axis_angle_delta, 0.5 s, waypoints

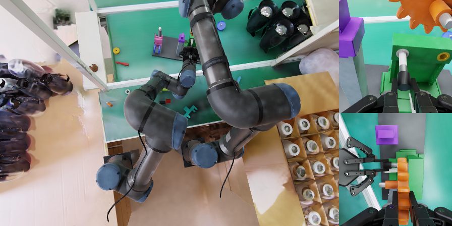R 664 -349 262, 0 0 -100, 95 -32 -1, 15. L 629 -316 109, 80 -33 -50, -31 -94 12, 19. Camera 140 -14 994, 13 -11 -99, -18 -98 8

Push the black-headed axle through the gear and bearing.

right position: 0.0 0.0 0.0; rotation: 0.61 0.39 -0.69 0.1; gripper: 0.0
left position: -1.2 0.3 0.2; rotation: -0.77 -0.62 -0.17 0.3; gripper: 0.0
